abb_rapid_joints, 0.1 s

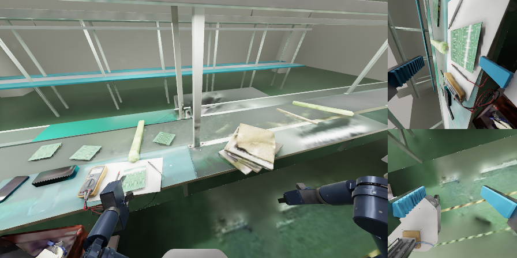R joints 121 -67 60 133 34 -127 -131, 385 -423 100, 31 1 -95, 1 -100 -1, 92. L joints -60 -95 156 -132 84 81 39, 446 323 105, 84 23 -49, -47 -13 -87, 92. Torso joints 491. Base. Camera 149 1 675, 80 0 -61, 0 -100 0
T_ROB_R: MoveAbsJ [120.7,-67.2,59.8,132.6,34.2,-127.0,-130.6], vmax, fine, tool0;
T_ROB_R: g_MoveTo 91.7;
T_ROB_L: MoveAbsJ [-59.9,-95.3,155.9,-131.8,83.6,81.1,39.5], vmax, fine, tool0;
T_ROB_L: g_MoveTo 91.9;
Set_torso [491.0];
Set_base [0.0,0.0,0.0];

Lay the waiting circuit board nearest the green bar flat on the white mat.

Stop;
